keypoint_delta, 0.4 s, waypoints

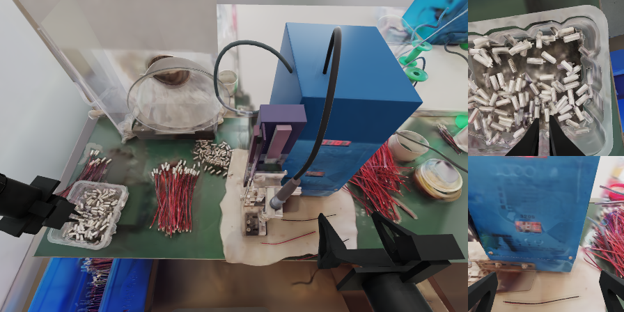R 200 326 56, -2 38 92, 100 -1 3, 89. L -346 438 82, 25 97 -7, -26 -1 -96, 9. Camera 478, 2 88 47, 100 -2 0

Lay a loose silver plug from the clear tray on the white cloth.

R500500500505500500496501500 L503512507498500497501500505
